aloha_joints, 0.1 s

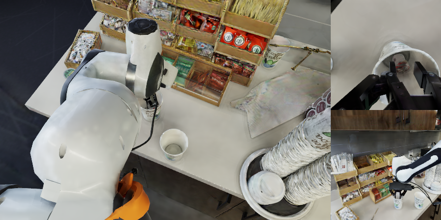R joints -2 10 19 -118 -3 129 59, 551 173 93, -1 2 -100, 66 75 1, 34. Camera 196 -82 848, 41 22 -88, 46 -89 0
[-0.034, 0.182, 0.339, -2.067, -0.049, 2.257, 1.036, 0.38]

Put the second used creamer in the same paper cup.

[-0.034, 0.138, 0.339, -2.032, -0.056, 2.177, 1.040, 0.39]
